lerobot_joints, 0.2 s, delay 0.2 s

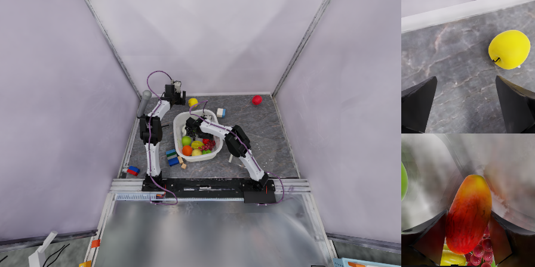R joints 50 133 109 -66 33 63, 328 -11 37, 42 -34 -84, -28 -93 24, 57. L joints -8 131 109 -15 4 3, 607 206 113, 77 -19 -60, -23 -97 1, 84. Camera -165 11 957, 49 3 -87, 1 -100 -3
{"right_j1.pos": 50.1, "right_j2.pos": 133.1, "right_j3.pos": 109.3, "right_j4.pos": -65.9, "right_j5.pos": 32.8, "right_j6.pos": 63.3, "right_grip.pos": 68, "left_j1.pos": -8.2, "left_j2.pos": 130.6, "left_j3.pos": 108.6, "left_j4.pos": -15.0, "left_j5.pos": 4.2, "left_j6.pos": 2.9, "left_grip.pos": 100}

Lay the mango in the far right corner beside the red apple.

{"right_j1.pos": 51.8, "right_j2.pos": 131.0, "right_j3.pos": 125.9, "right_j4.pos": -82.2, "right_j5.pos": 32.6, "right_j6.pos": 64.2, "right_grip.pos": 20, "left_j1.pos": -8.2, "left_j2.pos": 130.6, "left_j3.pos": 108.6, "left_j4.pos": -15.0, "left_j5.pos": 4.2, "left_j6.pos": 2.9, "left_grip.pos": 100}
